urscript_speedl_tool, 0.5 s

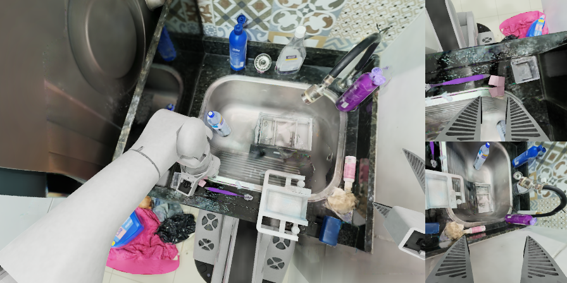R 320 495 39, 9 82 57, 24 -57 79, 119. L -109 750 96, -5 100 -3, -91 -3 41, 50. Camera 1027, -11 96 26, 99 11 0

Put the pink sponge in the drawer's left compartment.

speedl(in_tool([0.000, 0.000, 0.000, 0.00, 0.00, 0.00]), a=5) # right
rq_move(2) # right
speedl(in_tool([0.029, 0.004, -0.009, 0.03, 0.06, 0.00]), a=5) # left
rq_move(145) # left
